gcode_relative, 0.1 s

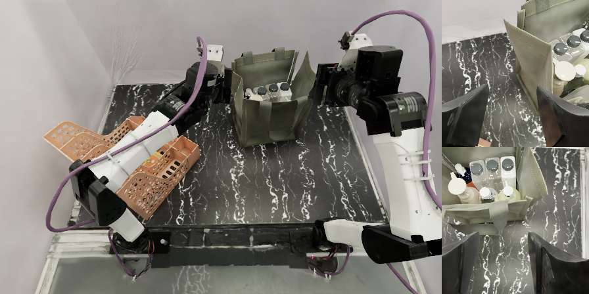R 326 -260 376, 87 8 -49, 7 -100 -3, 59. L 412 31 320, 92 -25 -31, -25 -97 4, 57. Camera -125 10 846, 51 2 -86, 0 -100 -2

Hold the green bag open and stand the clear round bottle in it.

T1 G91 G1 X0.0 Y0.0 Z0.0 A0.0 B0.2 C0.0 S60.0
T2 G91 G1 X-2.2 Y11.7 Z-0.8 A0.3 B0.5 C0.3 S57.6
